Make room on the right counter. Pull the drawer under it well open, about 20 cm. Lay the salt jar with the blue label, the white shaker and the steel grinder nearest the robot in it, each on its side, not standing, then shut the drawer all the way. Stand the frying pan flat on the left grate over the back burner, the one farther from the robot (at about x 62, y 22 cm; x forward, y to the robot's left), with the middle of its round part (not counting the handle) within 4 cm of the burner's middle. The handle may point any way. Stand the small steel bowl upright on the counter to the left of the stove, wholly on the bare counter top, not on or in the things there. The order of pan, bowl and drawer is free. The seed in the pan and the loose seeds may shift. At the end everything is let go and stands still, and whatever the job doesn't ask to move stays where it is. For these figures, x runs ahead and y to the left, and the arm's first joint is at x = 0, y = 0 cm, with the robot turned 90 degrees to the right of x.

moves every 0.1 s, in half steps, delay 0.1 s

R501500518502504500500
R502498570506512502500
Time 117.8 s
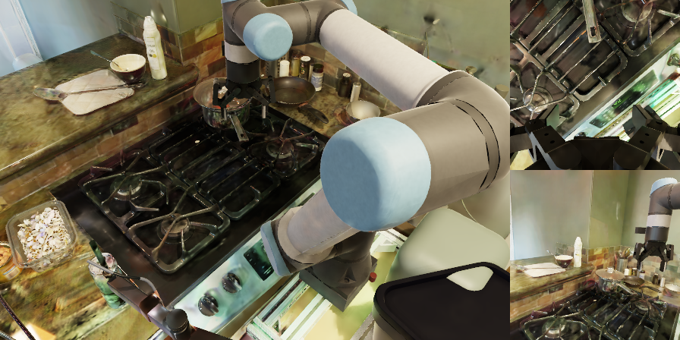C545 R496643438501600498600499508085

R513496647512524501500
R533498736520538503500
R533498710518534501500
R565506770524546500500
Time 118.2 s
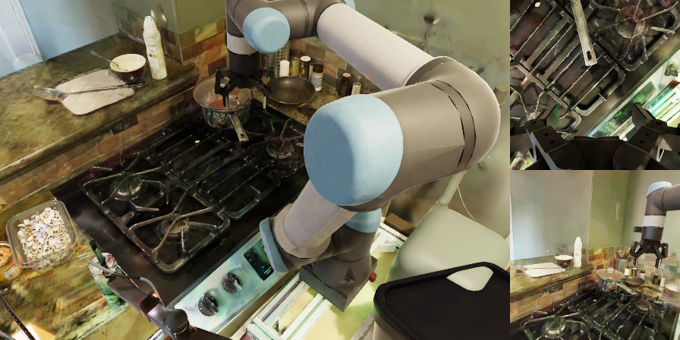C545 R497643453500600503600500500085

R557508707518536501500
R597518766524546500500
R583516705518536499500
R631528760524546498500
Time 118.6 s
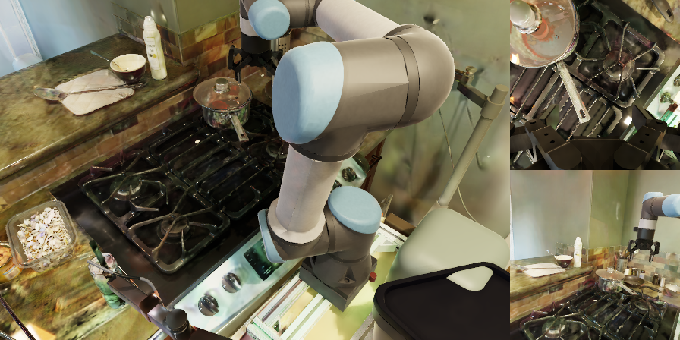C545 R504643481501599512599501483085

R609524700520536499500
R660538742524546496500
R628532684518534497500
R674544711522542497500
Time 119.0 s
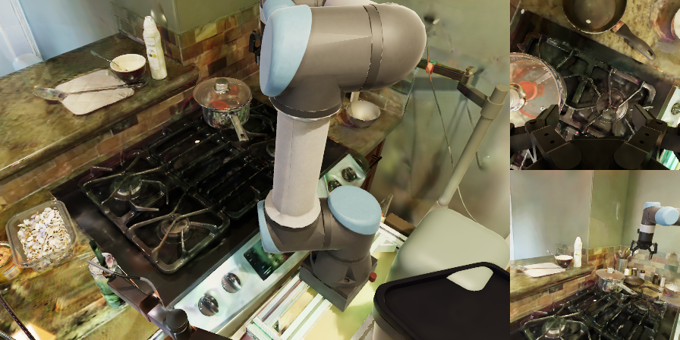C545 R518646509504598521594503467085

R636536658516532497500
R669546670520538497500
R676550659518536495500
R659546634516532495500
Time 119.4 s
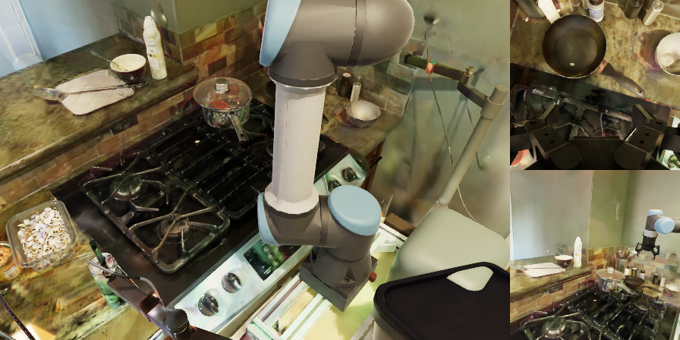C545 R536650531509596527588505453085

R618536595512524497500
R576524557506514498500
R542514529504508500500
R521508513
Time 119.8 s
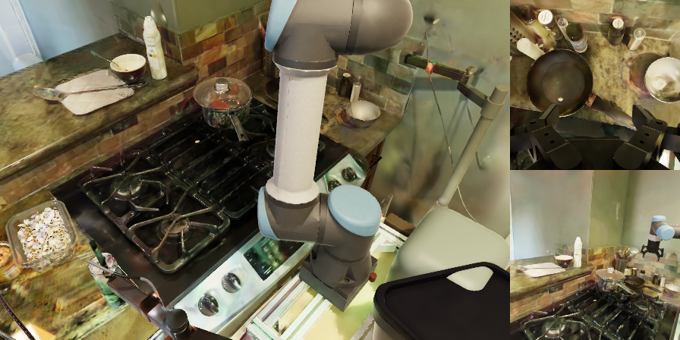C545 R551654544513594531583507445085

R510506505
R506506502
R502504502
R500504500
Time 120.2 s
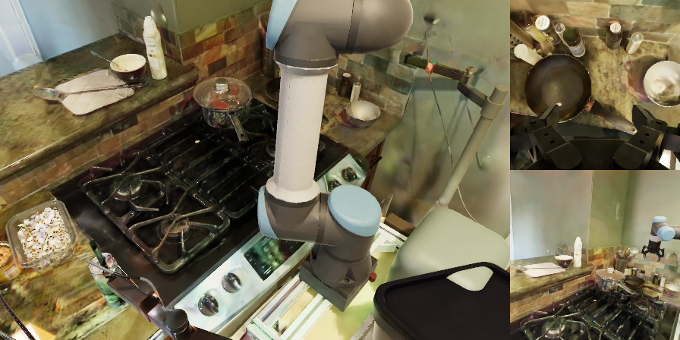C545 R553655545514594532582507444085

hold
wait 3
R500514502498500504500
R505550510495498514500
R511596521494496532500
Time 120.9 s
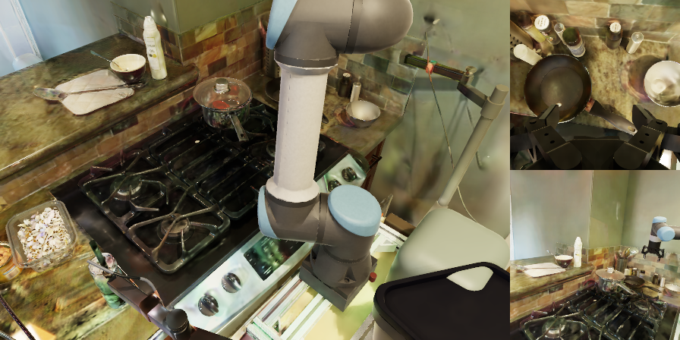C545 R554656546513594532582507443085

R518644531493494551500
R524676537494494566500
R530688538497496576500
R534678532501498578500
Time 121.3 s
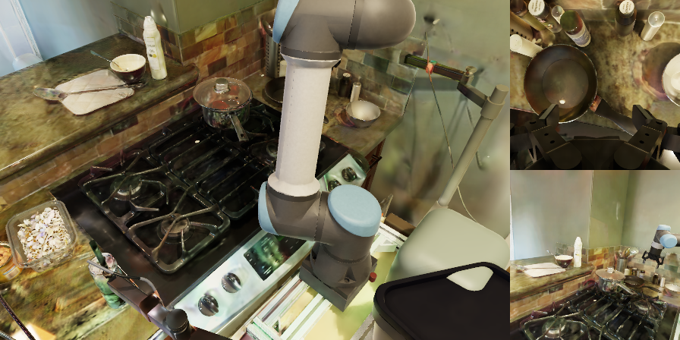C545 R555671549496596529581521445085

R534652526505500572500
R529612518506502558500
R521572511504502538500
R512542505503502522500
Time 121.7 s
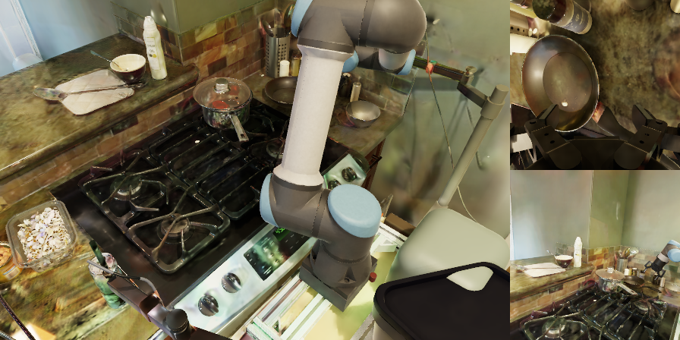C545 R559689552470591530572542445085

R508522501503500512500
R504512500
R502506500
hold
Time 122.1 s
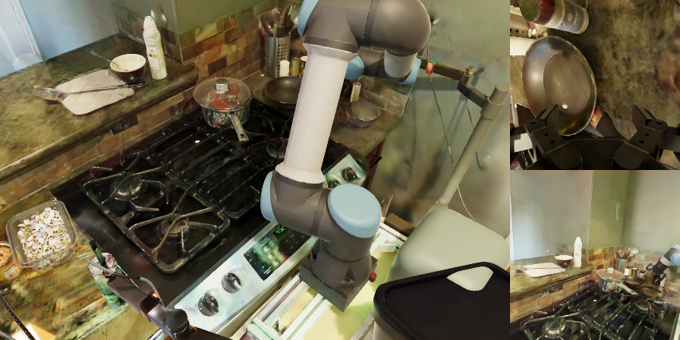C545 R560693553461587531567550445085

hold
hold
hold
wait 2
R494510502500500500460
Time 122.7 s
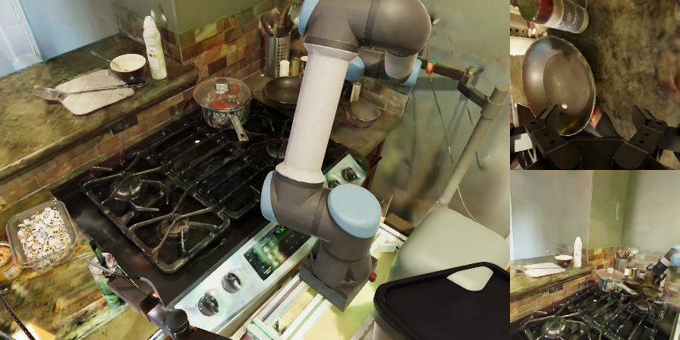C545 R560694553461586531567550446085

R490520505500500500460
R488522507500500500460
R485528509
R481532509500502500460
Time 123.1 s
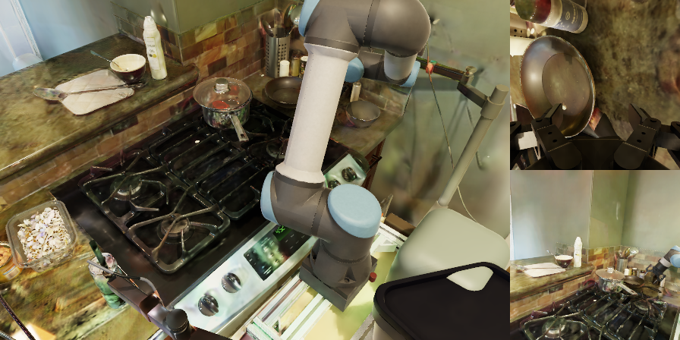C545 R560695554461586531567550446070

R483528509500502500467
R481532509500502498481
R481534509500500498485
R483528509498500498490
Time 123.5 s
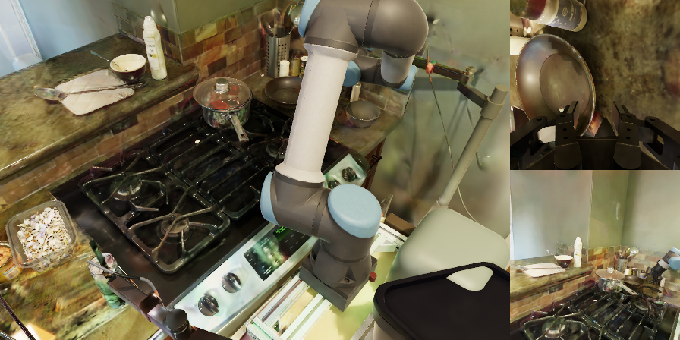C545 R558699555461586532567550445040

R483532509
R481534511
R485528511
R483530513
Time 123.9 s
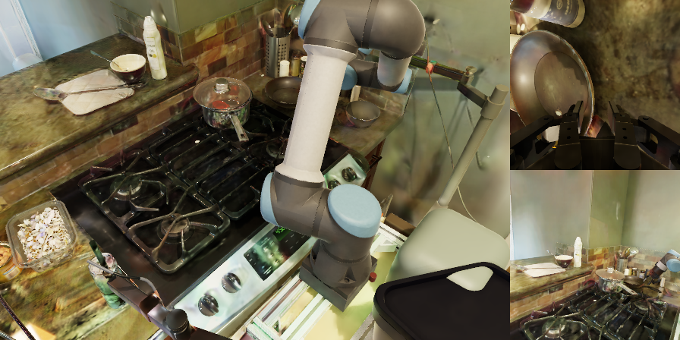C545 R556703556461587531567550445030

R483530515
R485526513
R485524515
R485524515
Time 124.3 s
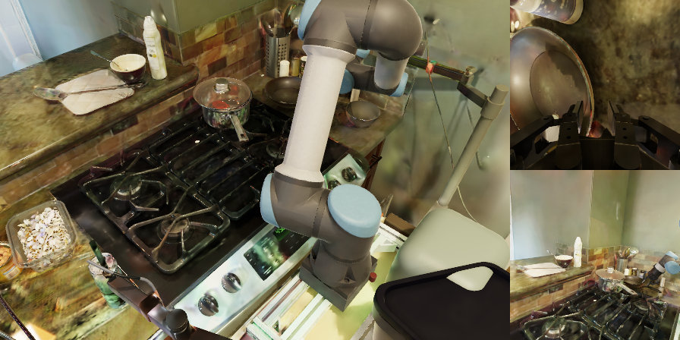C545 R554707557461587531567549445030

R489518513502500500470
R491512509502500500470
R494506506502500500470
R496500504
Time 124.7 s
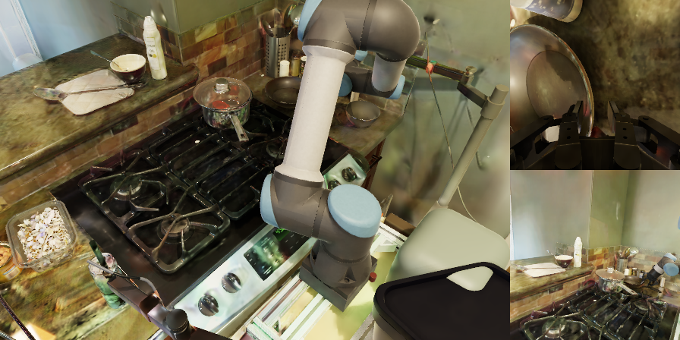C545 R553709558461587531567550445030

R496500504500500500478
R496500502500500500492
R496498500500500500494
R496498500500500500494
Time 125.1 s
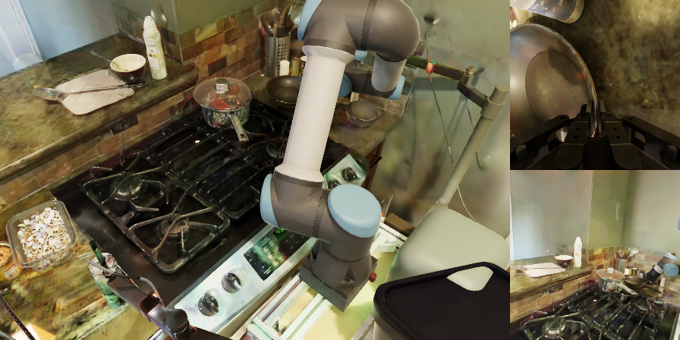C545 R553709558461587532567550445006

R498500500500500500494
hold
hold
hold
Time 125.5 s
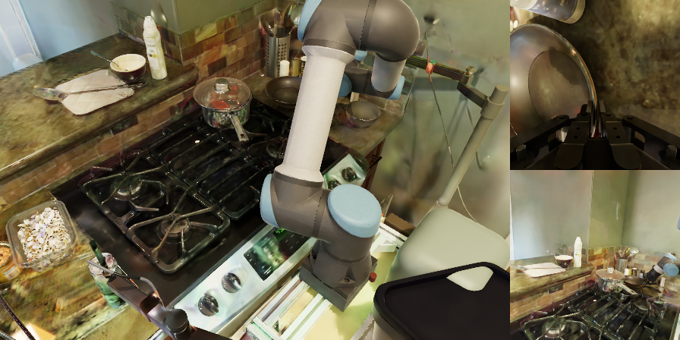C545 R553709558461586532567550445006

hold
R498490494
R499480490
R499470486
R499462484
R501456484
R503452484
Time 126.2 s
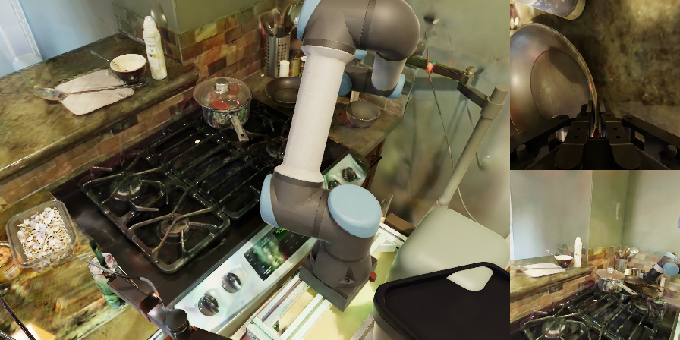C545 R552708557461587531567550445006

R505448486
R505448486
R505456490
R506466494
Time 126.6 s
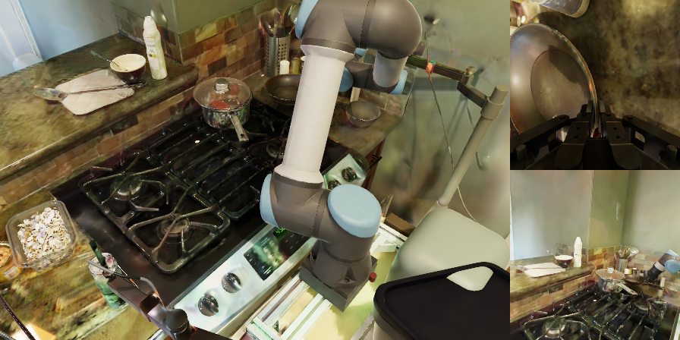C545 R552703555461587531567550445006

R504476498
R504482500
R504486502
R504488502
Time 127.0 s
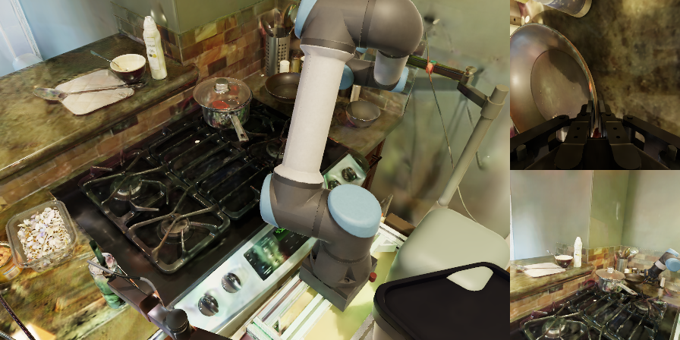C545 R552701554461587531567550445006

R504492502
R502496502
hold
hold
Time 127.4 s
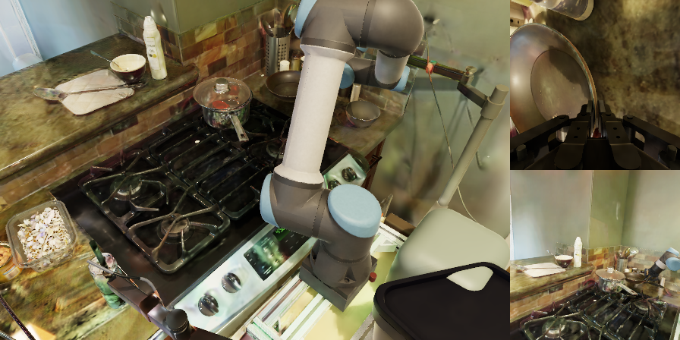C545 R553699554461587532567550445006

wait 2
R490488497
R463452484498504498494
R423400463496508498494
R380342433496512496494
R339292396496516496494
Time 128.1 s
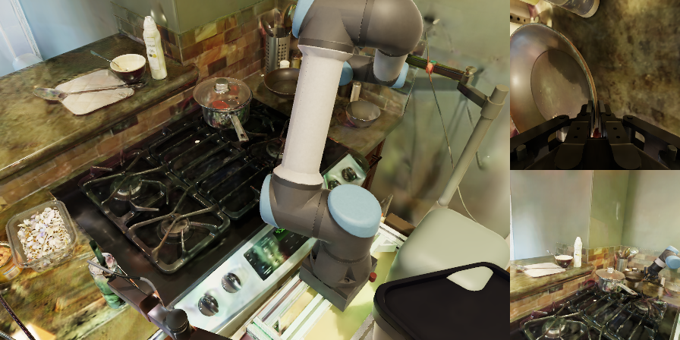C545 R549694552462587532566550444006

R364326406498514496494
R346308373498518496494
R386360401500514498494
R369340366500516498494
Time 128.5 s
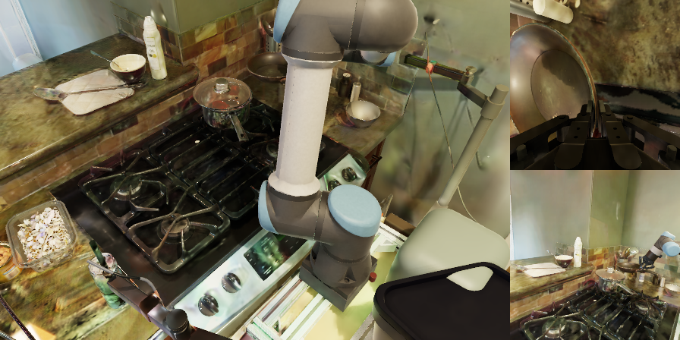C545 R532671541465588533563548439006

R359328333502518500494
R387362359500516500494
R383358335502518502494
R395370328502518502494
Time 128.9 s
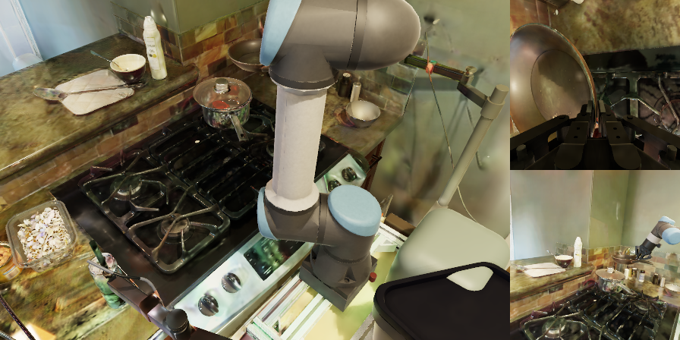C545 R517652525468588536559548435006

R407384330502516502494
R427410356502514502494
R452442399502510502494
R472468438
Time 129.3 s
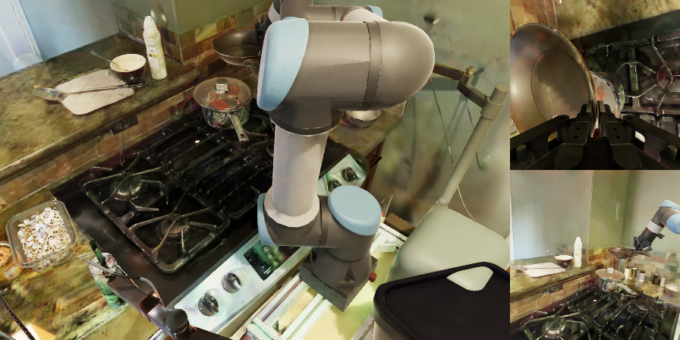C545 R505638506470587539554550432006

R486484467
R493494482
R496498492
R498500496
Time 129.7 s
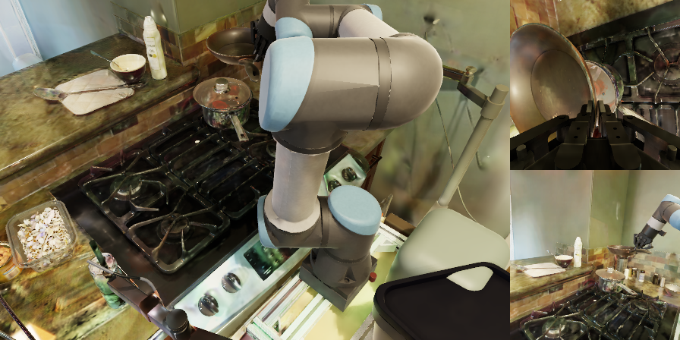C545 R503634500470586540552550431006

hold
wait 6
R488508501500498500494
R455526493500492500494
R403554480498486500494
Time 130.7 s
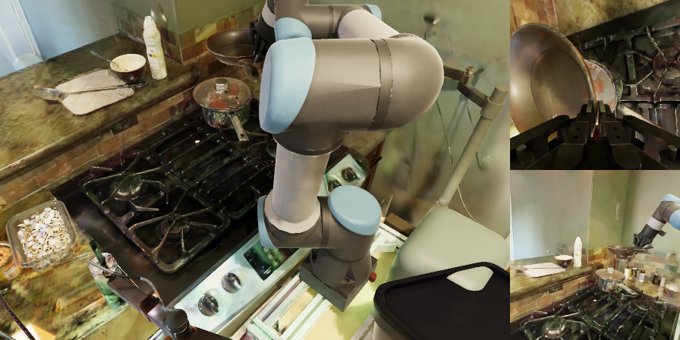C545 R502635500470587540552550431006

R341588456498478500494
R285622423498470498494
R317604429498474498494
R287624395498470498494
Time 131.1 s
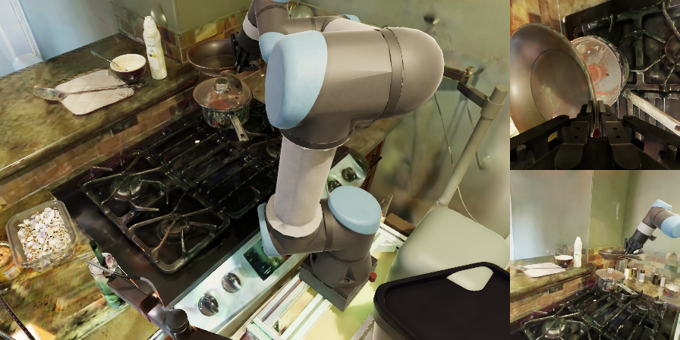C545 R486644496467587537558550435006

R344592414500478500494
R314614373500474500494
R293632329500468500494
R330610350500474500494
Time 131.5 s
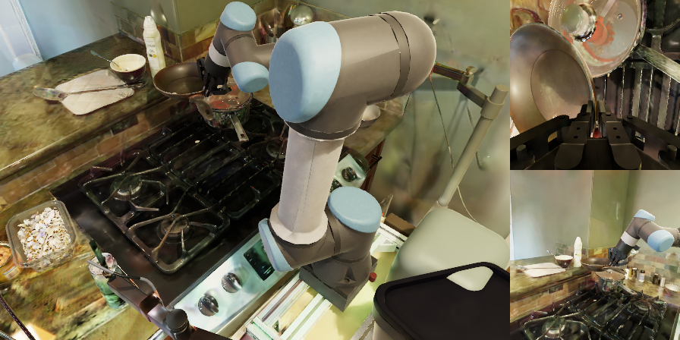C545 R466655486464587533564549441006

R324622313500470500494
R377588355500478500494
R375598328500476502494
R382598313500476502494
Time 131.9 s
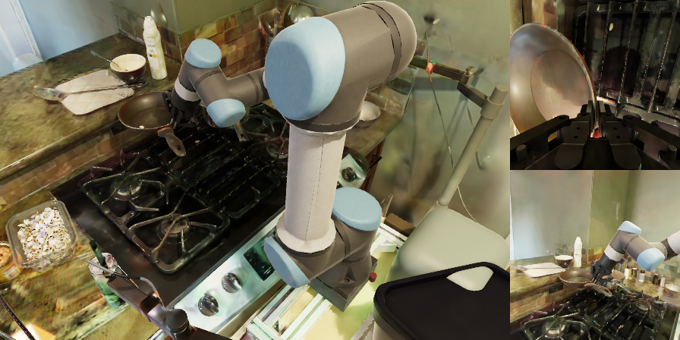C545 R443670465460587528571549450006

R394596308500476502494
R418578337500480502494
R447554383500486502494
R472532430500492500494
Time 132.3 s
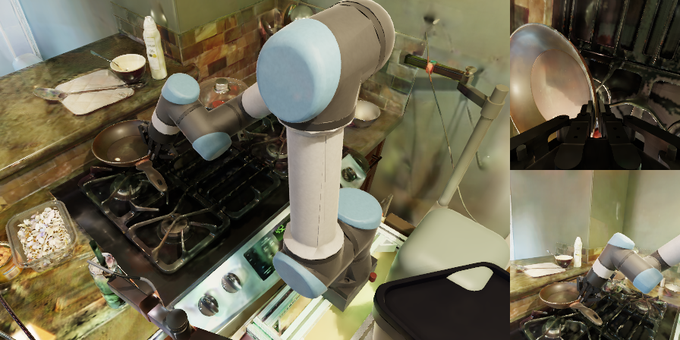C545 R431680446457587525575550457006

R486518463
R495510480
R497506490
R500504494
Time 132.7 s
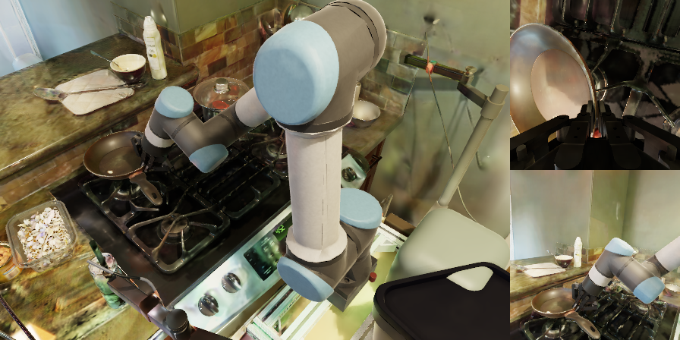C545 R427684437456587523577550459006

hold
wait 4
R500510502
R500522502
R500522502
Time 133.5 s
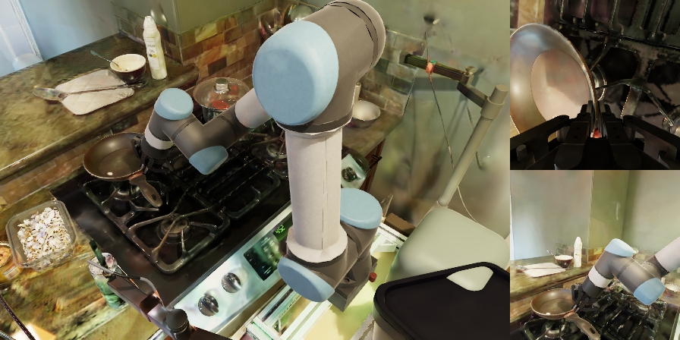C545 R427684437456587523577550459006

R500530502
R500536502
R500530502
R500530502
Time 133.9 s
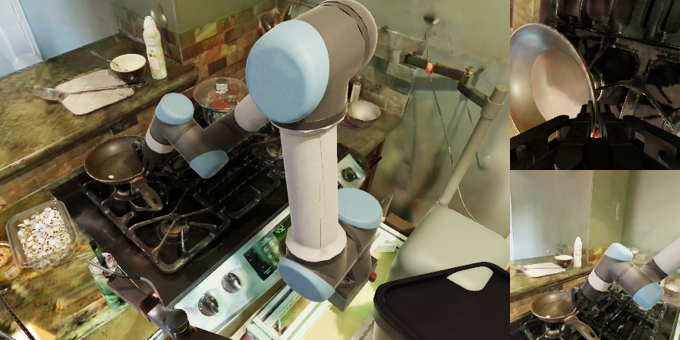C545 R427688437456587523577550459006

R500530502
R500528502
R500526502
R500518502500500500522
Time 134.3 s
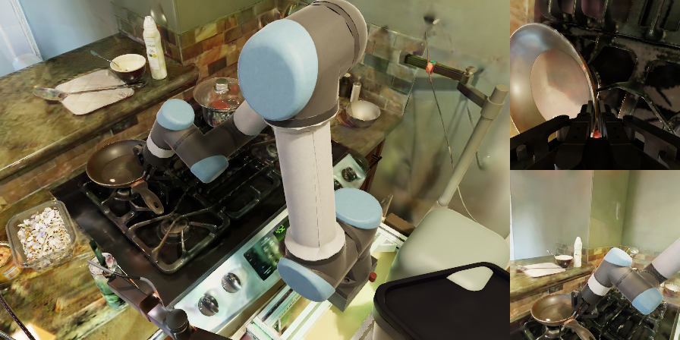C545 R427692437456587523577550459006

R500512502500500500522
R500506502500500500522
R500504500500500500522
R502504500500500500517
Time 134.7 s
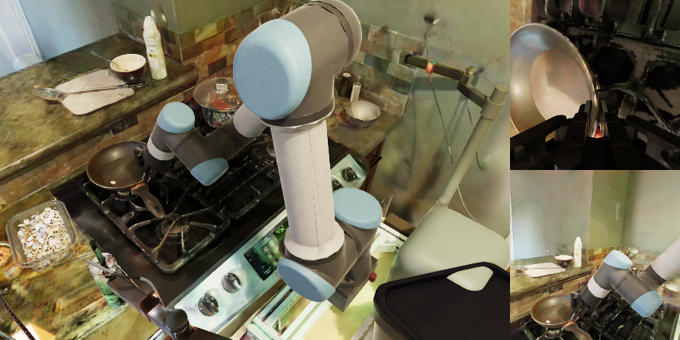C545 R427693437456587523577550459010

hold
hold
hold
hold
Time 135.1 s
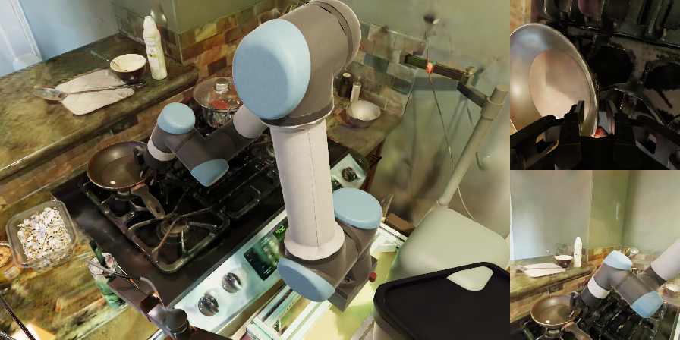C545 R427694437456587523577550459027

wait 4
R504490498
R508480496
R512470493
R516462493
R515458491
R516456493
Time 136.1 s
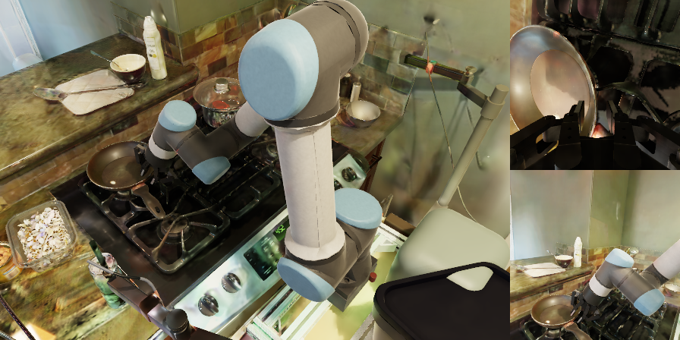C545 R428691436456587523577549459027

R514454493
R512452493
R508462496
R504472498
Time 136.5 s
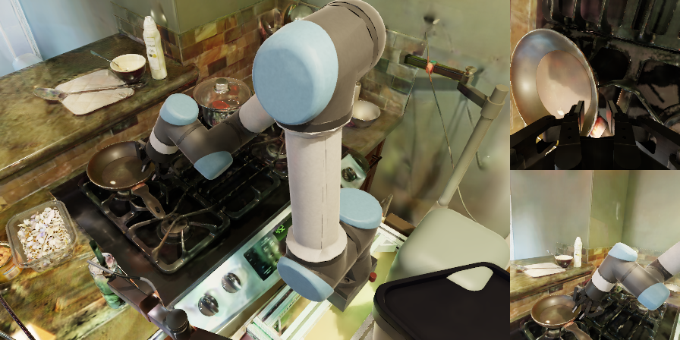C545 R430687435456587523577549459027

R502482500
R500486500
R498490502
R498494502
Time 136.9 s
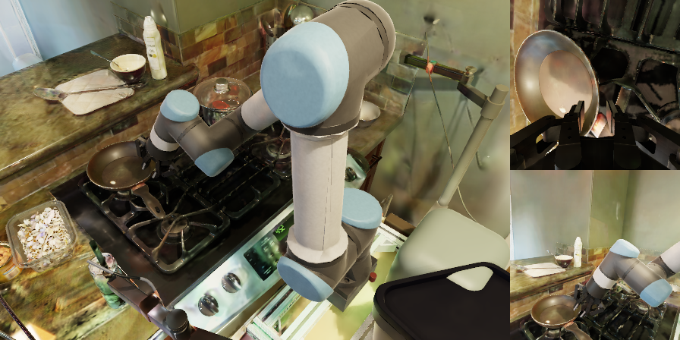C545 R431684435456587523577549459027

hold
hold
hold
hold
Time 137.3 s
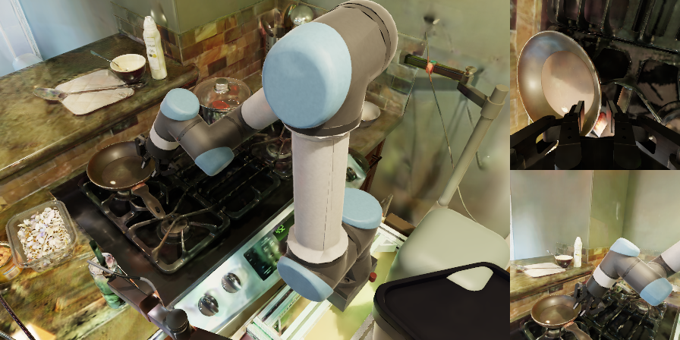C545 R430683435456587523577550459027

R504500506
R517494523506498496500
R537484548509494491500
R565472576517492483500
R593460602523488477500
R622448623526484470500
